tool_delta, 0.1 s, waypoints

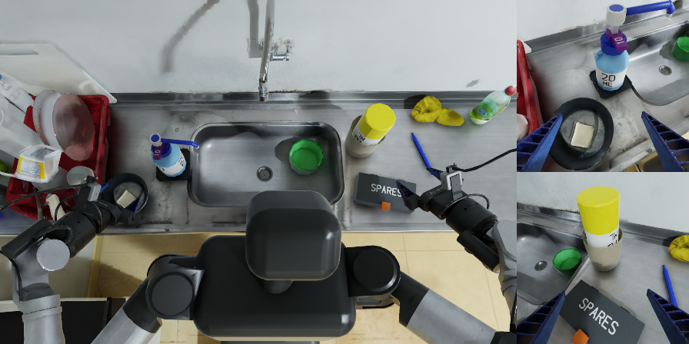R 445 913 307, -39 47 79, 91 4 42, 103. L -389 915 262, 31 58 75, 92 0 -38, 103. Camera 1218, 0 94 33, 100 0 0

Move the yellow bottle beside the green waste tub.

R540504557513512496500
